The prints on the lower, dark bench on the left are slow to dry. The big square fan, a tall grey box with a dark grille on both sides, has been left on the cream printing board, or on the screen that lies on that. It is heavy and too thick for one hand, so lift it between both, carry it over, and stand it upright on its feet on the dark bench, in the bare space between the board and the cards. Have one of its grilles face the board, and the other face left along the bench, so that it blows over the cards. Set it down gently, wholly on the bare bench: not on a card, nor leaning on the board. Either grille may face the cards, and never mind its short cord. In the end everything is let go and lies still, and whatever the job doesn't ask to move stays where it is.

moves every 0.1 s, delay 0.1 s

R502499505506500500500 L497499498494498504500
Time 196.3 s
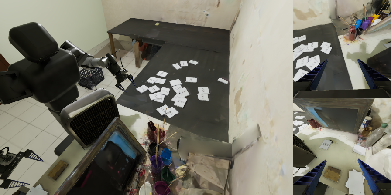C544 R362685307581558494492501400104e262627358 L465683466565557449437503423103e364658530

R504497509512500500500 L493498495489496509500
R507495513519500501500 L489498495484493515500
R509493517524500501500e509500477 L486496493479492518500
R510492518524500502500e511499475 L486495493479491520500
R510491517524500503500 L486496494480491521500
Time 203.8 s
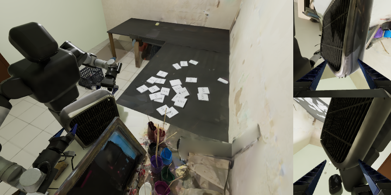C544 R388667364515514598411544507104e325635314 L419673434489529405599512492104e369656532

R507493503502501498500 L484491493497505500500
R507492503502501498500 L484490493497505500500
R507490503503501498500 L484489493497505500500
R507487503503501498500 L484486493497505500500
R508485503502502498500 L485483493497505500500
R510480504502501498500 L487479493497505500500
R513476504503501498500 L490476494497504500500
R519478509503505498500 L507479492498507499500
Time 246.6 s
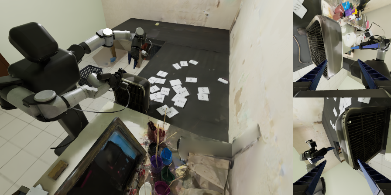C544 R454656464538548579458585468104e391611354 L466652498486561422475422443104e421603528

L500500502
hold
hold
hold
hold
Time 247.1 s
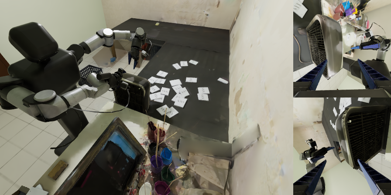C544 R454655465538548579458585468104e391611354 L466652499486562423475422443104e421603528

hold
hold
hold
hold
hold
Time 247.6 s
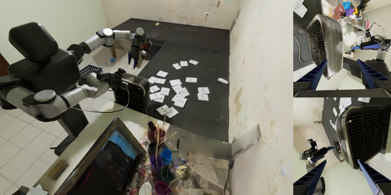C544 R454655465538548579458585468104e391611354 L466652499486562423475422443104e421603528

hold
hold
hold
hold
hold
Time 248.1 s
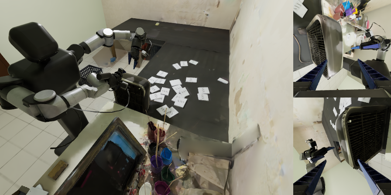C544 R454655465538548579458585468104e391611354 L466652499486562423475422443104e421603528

done
